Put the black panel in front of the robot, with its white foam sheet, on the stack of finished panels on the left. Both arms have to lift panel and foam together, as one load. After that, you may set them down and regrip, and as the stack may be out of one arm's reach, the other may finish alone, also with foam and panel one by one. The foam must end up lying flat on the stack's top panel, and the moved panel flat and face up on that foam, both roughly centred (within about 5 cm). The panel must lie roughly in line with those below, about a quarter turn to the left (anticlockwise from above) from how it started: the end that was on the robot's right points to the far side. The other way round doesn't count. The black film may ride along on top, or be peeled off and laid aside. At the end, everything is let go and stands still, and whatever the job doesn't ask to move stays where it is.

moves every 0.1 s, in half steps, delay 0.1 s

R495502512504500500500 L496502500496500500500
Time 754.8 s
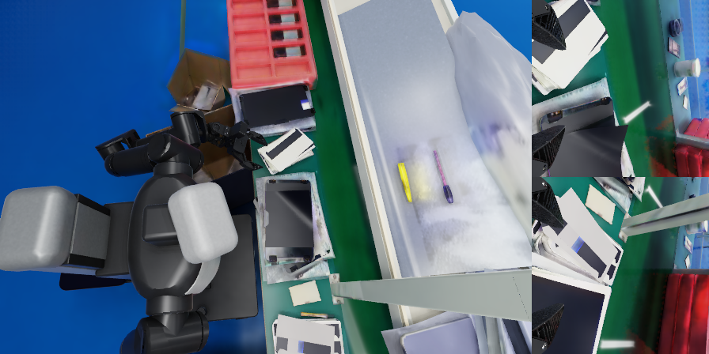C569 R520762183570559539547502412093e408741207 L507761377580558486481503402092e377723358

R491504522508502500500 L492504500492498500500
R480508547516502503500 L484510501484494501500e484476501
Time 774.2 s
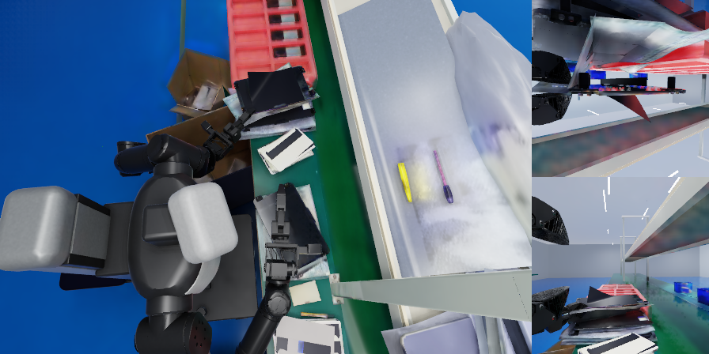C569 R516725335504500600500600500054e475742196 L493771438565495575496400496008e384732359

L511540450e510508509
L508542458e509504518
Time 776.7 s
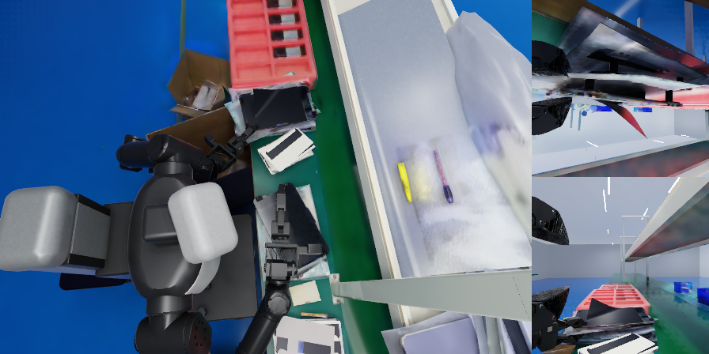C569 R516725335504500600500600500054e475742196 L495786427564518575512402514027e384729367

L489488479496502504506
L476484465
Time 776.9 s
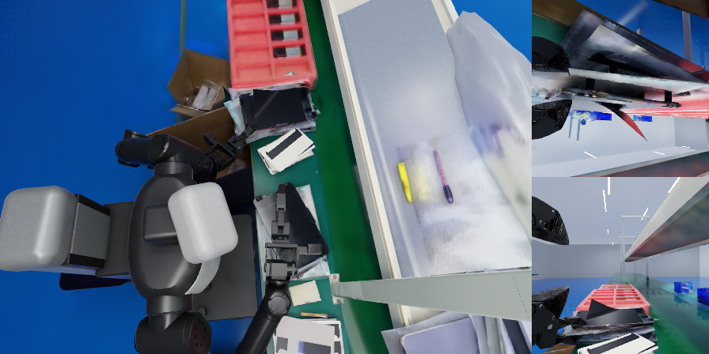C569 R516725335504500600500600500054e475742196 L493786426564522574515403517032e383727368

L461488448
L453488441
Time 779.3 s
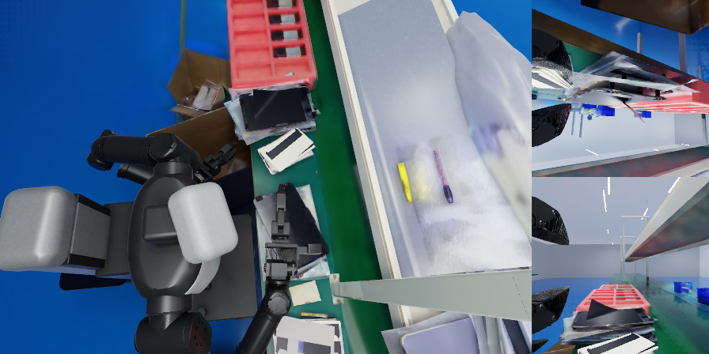C569 R516725335504500600500600500054e475742196 L472779401564521574514402516041e371712359

hold
hold
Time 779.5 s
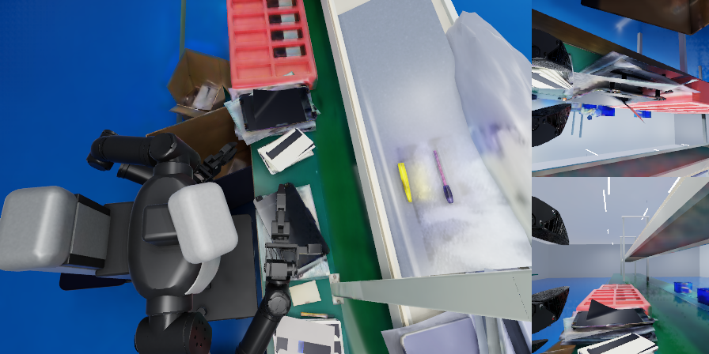C569 R516725335504500600500600500054e475742196 L472779401564521574514402516041e371712359

hold
hold
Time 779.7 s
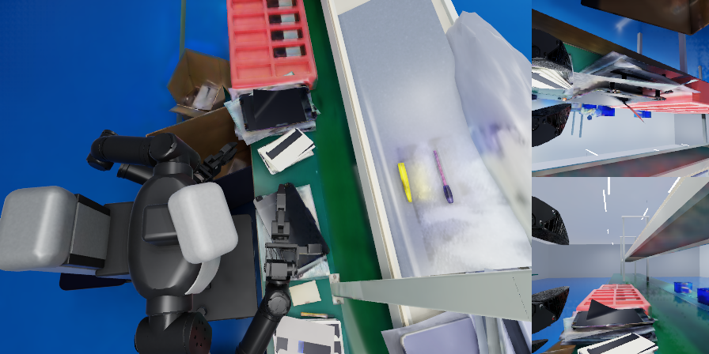C569 R516725335504500600500600500054e475742196 L472779401564521574514402516041e371712359

hold
hold
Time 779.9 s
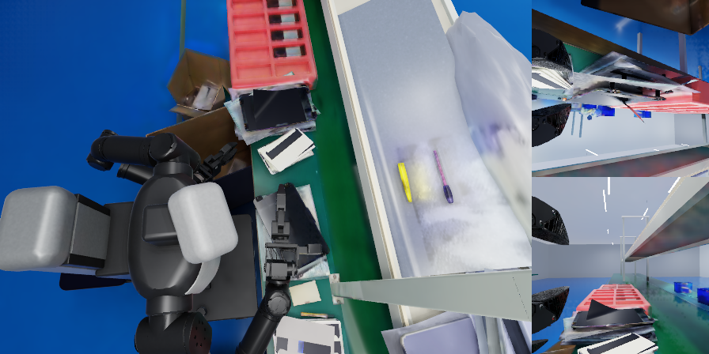C569 R516725335504500600500600500054e475742196 L472779401564521574514402516041e371712359

done
